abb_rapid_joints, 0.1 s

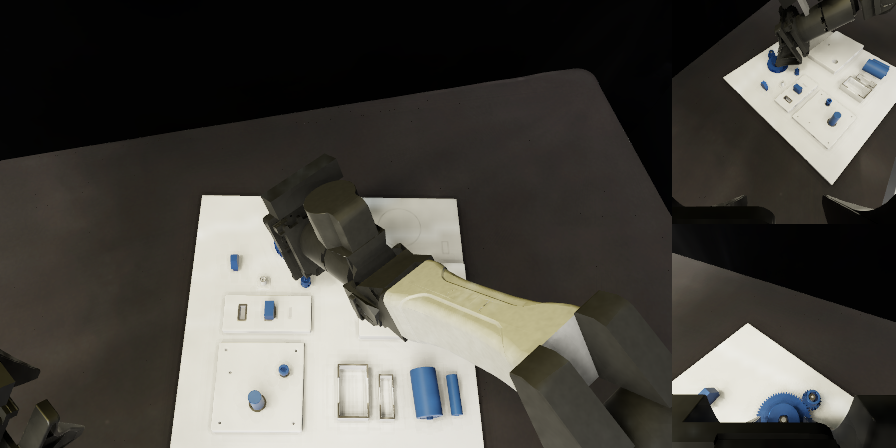R joints 24 117 69 14 0 0, 480 -32 36, 76 34 -56, 42 -91 1, 42. L joints 18 85 73 -66 45 71, 298 252 170, 38 -62 -69, -86 -52 0, 74. Camera 141 20 744, 44 -14 -89, -25 -97 3
T_ROB_R: MoveAbsJ [24.4,117.2,69.2,14.1,0.0,-0.2], vmax, fine, tool0;
T_ROB_R: g_MoveTo 42.4;
T_ROB_L: MoveAbsJ [18.1,84.6,73.4,-65.8,45.3,71.5], vmax, fine, tool0;
T_ROB_L: g_MoveTo 74.0;

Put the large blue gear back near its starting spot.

T_ROB_R: MoveAbsJ [24.1,118.2,69.5,15.8,-0.2,-0.4], vmax, fine, tool0;
T_ROB_R: g_MoveTo 43.1;
